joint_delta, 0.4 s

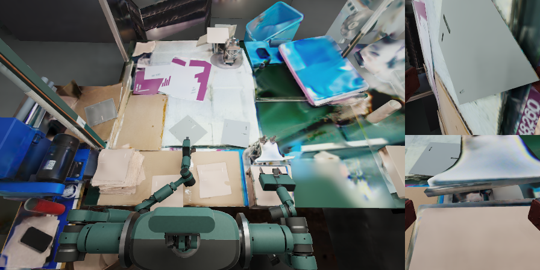R joints 89 -82 64 148 -16 -96 -159, 322 -420 203, 79 0 -61, -1 -100 -2, 86. L joints -91 -120 141 -68 68 63 24, 542 41 39, 84 0 -54, -54 -1 -84, 86. Camera 18 -36 1186, 46 -2 -89, 1 -100 2

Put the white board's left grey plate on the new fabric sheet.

L489498492512496496498499
